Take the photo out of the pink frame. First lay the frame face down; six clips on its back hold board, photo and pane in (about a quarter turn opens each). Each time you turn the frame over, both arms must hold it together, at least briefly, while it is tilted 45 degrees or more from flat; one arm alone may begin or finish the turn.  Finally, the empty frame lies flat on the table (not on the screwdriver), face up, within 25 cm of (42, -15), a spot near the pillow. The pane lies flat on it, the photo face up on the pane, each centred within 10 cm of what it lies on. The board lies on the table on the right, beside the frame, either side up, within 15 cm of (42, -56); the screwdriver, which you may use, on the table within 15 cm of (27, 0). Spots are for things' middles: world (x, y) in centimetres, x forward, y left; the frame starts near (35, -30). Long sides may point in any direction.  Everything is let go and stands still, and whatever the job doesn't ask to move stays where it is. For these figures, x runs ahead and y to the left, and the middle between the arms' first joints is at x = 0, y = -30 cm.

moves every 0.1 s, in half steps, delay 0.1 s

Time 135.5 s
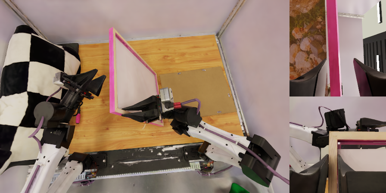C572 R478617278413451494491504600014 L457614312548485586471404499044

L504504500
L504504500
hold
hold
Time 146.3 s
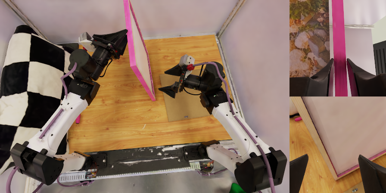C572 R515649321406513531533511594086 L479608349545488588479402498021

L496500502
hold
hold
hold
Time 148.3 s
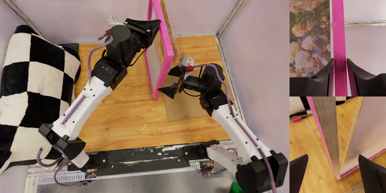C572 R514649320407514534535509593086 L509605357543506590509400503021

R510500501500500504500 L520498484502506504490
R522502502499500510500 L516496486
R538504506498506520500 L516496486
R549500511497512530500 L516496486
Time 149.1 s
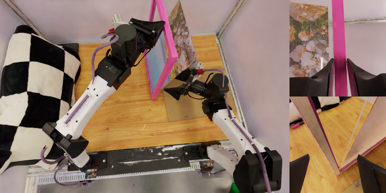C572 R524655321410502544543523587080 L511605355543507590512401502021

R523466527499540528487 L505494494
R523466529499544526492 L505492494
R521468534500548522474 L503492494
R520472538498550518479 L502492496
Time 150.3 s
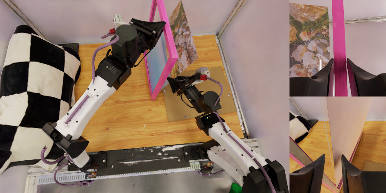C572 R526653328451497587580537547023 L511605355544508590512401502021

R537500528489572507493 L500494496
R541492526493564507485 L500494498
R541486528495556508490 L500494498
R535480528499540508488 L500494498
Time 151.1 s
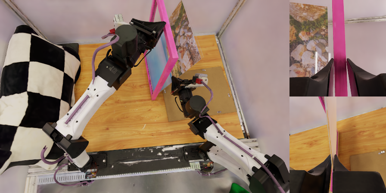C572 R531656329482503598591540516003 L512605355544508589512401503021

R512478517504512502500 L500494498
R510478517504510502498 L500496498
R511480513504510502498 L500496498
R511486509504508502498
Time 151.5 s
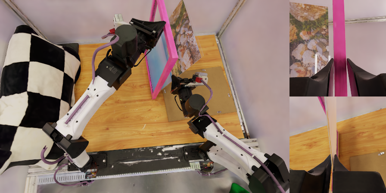C572 R531655331484503599591540514003 L512605355544506590511401502021

R508490505504504502498
R506490503
R504492502
R504492502
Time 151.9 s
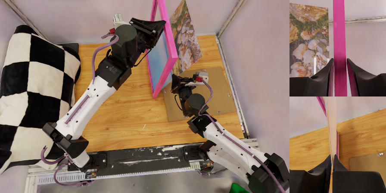C572 R531655331486503599591540512003 L512604355544506590511401502021

R502492502
R502492502
R502492502
R502494500
R502494500
R500494500
R500494500
R500496500
R498496500
hold
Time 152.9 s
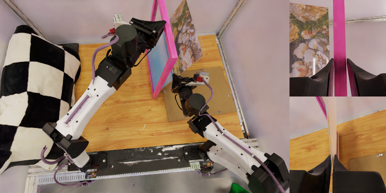C572 R532654332486502599591540512003 L512604355544506590511401501021

hold
hold
hold
hold
hold
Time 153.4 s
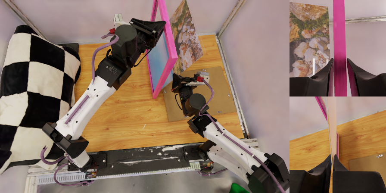C572 R532654332487501599591540512003 L512605355544507589511401502021

hold
hold
hold
hold
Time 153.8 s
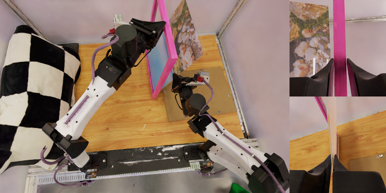C572 R532654332487501599591540512003 L512605355544507589511401503021

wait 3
R510494499
R522488500
R536482502
R544476501
R556470500 L498496504
R561468498498492502498 L493498507
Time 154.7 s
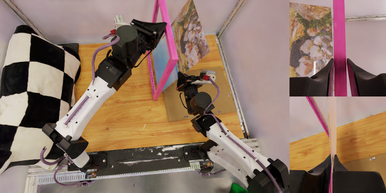C572 R541651333492501600591540507003 L513605353546508588510401504021

R543474496498488502498 L489498513506494503490
R543472496498486502498 L458494514505496513490
R539472496496482502498 L430492513505500525490
R529476495496482502498 L429492509505502527490
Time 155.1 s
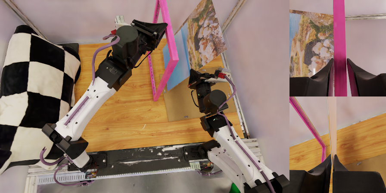C572 R553648334493501600592540506003 L512605353547509588512401504021

R539468496498484504498 L427500508504500535490
R539466494500482504498 L443512506502502538490
R527470495498480504498 L470518501500504534490
R537466496500482504498 L484528502500504538490
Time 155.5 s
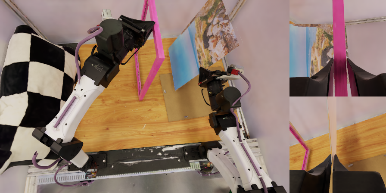C572 R565646336496502600592540503003 L501606354544516588526403505021

R537460494500480504498 L494532503500504538490
R523464494500478504498 L493530509500502536490
R505474494500480504498 L498550516500500540490
R478488496498480504498 L504572523497498546490
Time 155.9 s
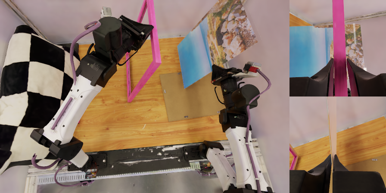C572 R576640336496500600592540503003 L500606352545521587537407503021

R462500494495480506498 L513606530494498554490
R470500495495484506498 L521628532490496557490
R476496496498488504498 L527636529490498559490
R476496496498488504498 L525634527492496559490
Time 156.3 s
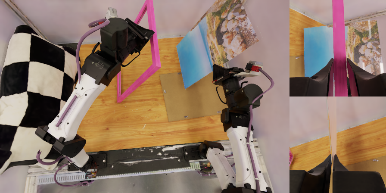C572 R574641336492501600591540507003 L503617353540531586554416505021

R480494496498490504498 L511604525495496548490
R484494498500494504498 L503610524493494548490
R492494499 L501618526493494550490
R496498500 L499610524493494546490
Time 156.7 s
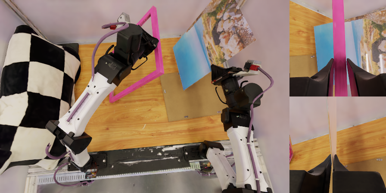C572 R571640335487502599591541511003 L505627354535538586566425506021

L502624522493496548490
L498632520491496549490
L492632519491494547490
L492646521491494551490
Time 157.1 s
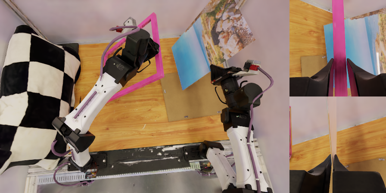C572 R571640335487502599590542511003 L507636355529543585575435507021

L492656519491496551490
L492650521491496549490
L492652521493496550490
L490652521493494550490
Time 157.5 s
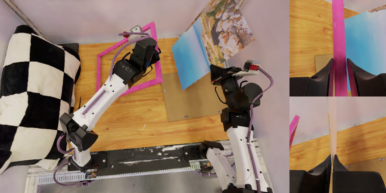C572 R571640335487502599590542511003 L508650355522549584584447508021

L488646519493494548490
L488648517493496548490
L488650517493496548490
L486644515493496546490
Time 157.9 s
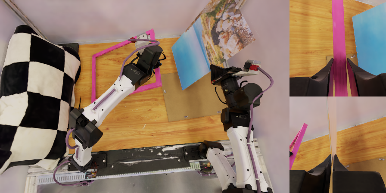C572 R571640335487502599590542511003 L508663356515553583591460509021

L486646515493496546490
L487648511491496545490
L485642510491494543490
L485646508491494543490
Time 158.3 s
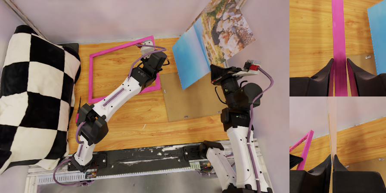C572 R571640335487502599590542511003 L509677357508556583596472509021

L485648508491494543490
L483626506494496538490
L485616507494496536490
L485606507495496532490
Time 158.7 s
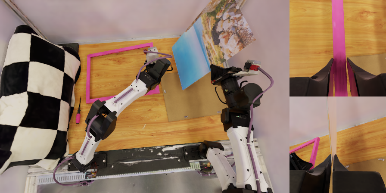C572 R571640335487502599590542511003 L509691358501558581599486510021

L487604507495494532490
L489608507495494532490
L487586505495496526490
L486564503496496522490
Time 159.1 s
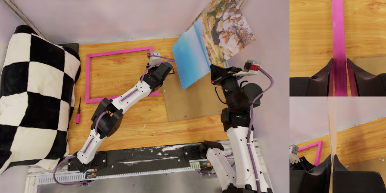C572 R571640335487502599590542511003 L510701358495559581599495510021

L486544501496496516540
L484538502497496514540
L484534500497496514537
L482532496494496515500
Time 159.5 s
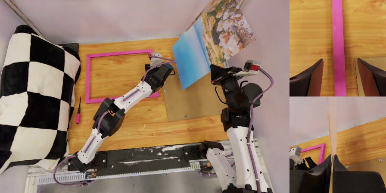C572 R571640335487502599590542511003 L510701359495558581599495510060

L483518488494496515500
L484504482494496515500
L483482468492496515500
L484460460492498515500
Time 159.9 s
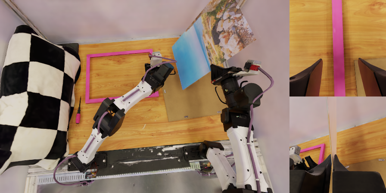C572 R571640335487502599590542511003 L510700358493558581599496511060

L484444462495498512500
L485426466497496508500
L485424474499494506500
L482438476499494508500
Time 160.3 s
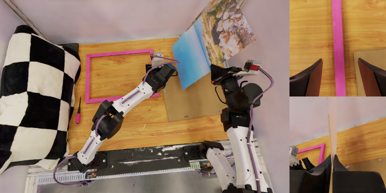C572 R571640335487502599590542511003 L511693354494558581600498509060

L480458476497494510500
L478472476495496512500
L480476478495496510500
L480472480495496510500
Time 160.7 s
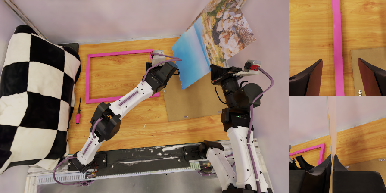C572 R571640335487502599590542511003 L510689353493559581600498510060

L482468482497496508500
L484464482497496508500
L484466482499496508500
L484474484499496508500
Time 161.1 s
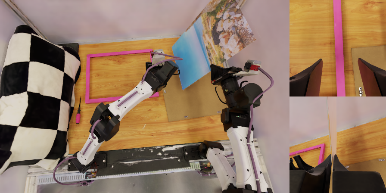C572 R571640335487502599590542511003 L510686352493559580600499510060

L481482486499496508500
L481486488497496508500
L481490488497494508500
L481492488497496508500
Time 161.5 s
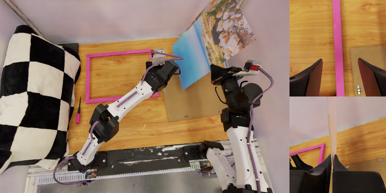C572 R571640335487502599590542511003 L510684351493559580600499510060

L485492490497496506500
L489492493
L494494495
hold
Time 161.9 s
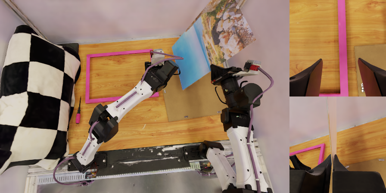C572 R571640335487502599590542511003 L508683350490560580599502511060

hold
hold
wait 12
R479498492501500488498 L479484492
R455496483502500478498 L457466483
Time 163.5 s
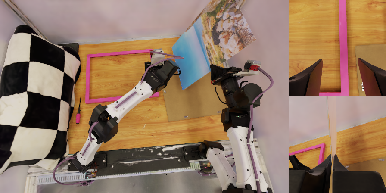C572 R570640335487502599590541511003 L508683350490560580599502512060

R442494478503500470498 L438452473
R442498474502504464498 L429436470
R456508479500512460498 L424434474
R464516482496516457498 L424450478
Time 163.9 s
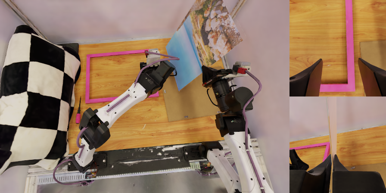C572 R556636331481498598594528519003 L500672344490558581599499512060

R466516482497518455498 L422464474495504506500
R468514483497520455498 L423474470493504507500
R472506483501520456498 L425478468493506507500
R470498483503520456498 L421474466493506507500
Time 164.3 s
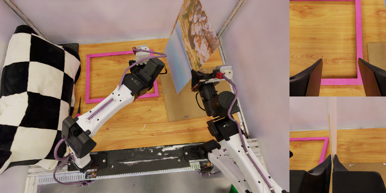C572 R545638327480501598597511520003 L490663341490557582599498513060

R469496487503520454498 L419474463493508507500
R469494491503520456498 L421478464491508507500
R465488492507518456498 L420484461491510509500
R465476492510518459498 L420488459489512509500
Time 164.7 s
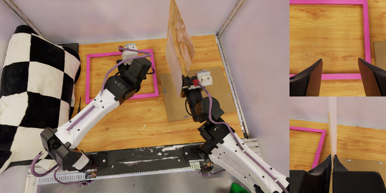C572 R536643323482506598598489519003 L479654337492555583599496513060

R465466492514516461498 L420498455487514511500
R458468494514516463498 L420498455487514511495
R456474495512514463498 L420500453487516511495
R456480495510514463498 L424506454487516513500
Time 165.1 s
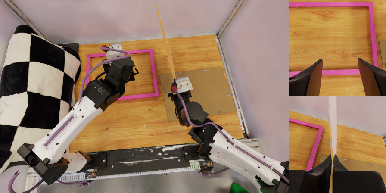C572 R526643320484504599594470517003 L467646331494554584599495510056

R454488495508512463498 L423510452485518512500
R452492495508512463498 L425512450485520512500
R450496497508510463498 L427516452485520512500
R446502496508508463498 L427516450485522510494
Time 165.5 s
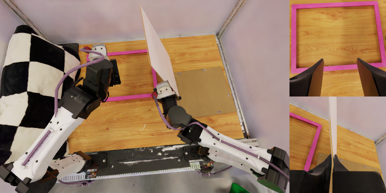C572 R517646318485505599587453515003 L455640325497554584600496506056

R444508496506508462498 L429514450485524510494
R446508498506508462498 L433518453483524510495
R442514498506508462498 L435518451483524510500
R442520500506506460498 L437520451483526510500
